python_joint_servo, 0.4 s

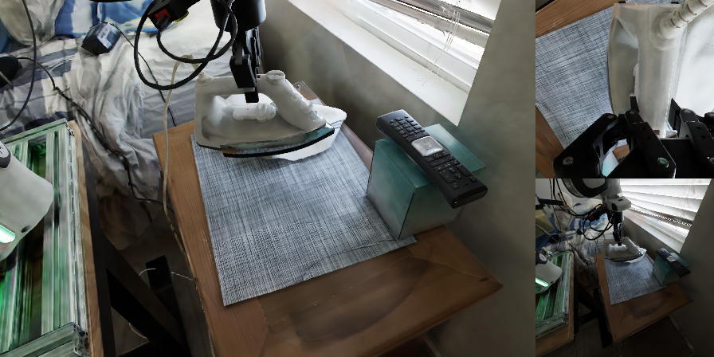R joints -45 9 43 -151 -16 157 43, 422 10 197, -1 1 -100, 50 87 1, 35. Camera 268 -477 524, 20 65 -74, 90 -42 -13
arm.servo_j([-0.789, 0.158, 0.759, -2.642, -0.271, 2.735, 0.747])
arm.gripper.move(0.035)

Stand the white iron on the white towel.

arm.servo_j([-0.652, 0.238, 0.739, -2.505, -0.364, 2.658, 0.968])
arm.gripper.move(0.000)
